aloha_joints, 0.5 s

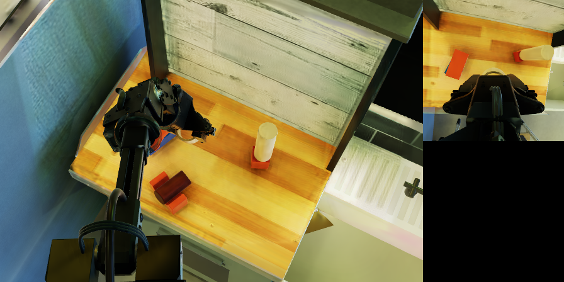R joints 31 16 14 -22 47 34, 341 145 144, 33 -14 -93, 13 -97 20, 39. Camera 64 -42 843, 36 19 -91, 48 -88 0
[0.534, 0.287, 0.245, -0.386, 0.822, 0.594, 0.75]

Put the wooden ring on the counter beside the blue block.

[0.662, 0.383, 0.218, -0.233, 0.821, 0.538, 0.62]
